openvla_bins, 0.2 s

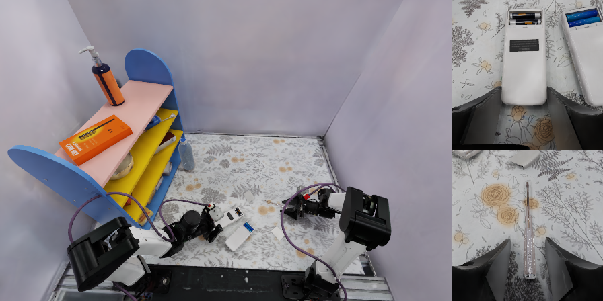R 264 255 887, -90 -10 42, 36 -71 60, 41. L -33 312 828, 75 -6 66, 53 66 -53, 54. Camera 859, 1 -64 -77

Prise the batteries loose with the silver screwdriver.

128 128 128 128 128 128 122 128 128 128 128 128 128 122
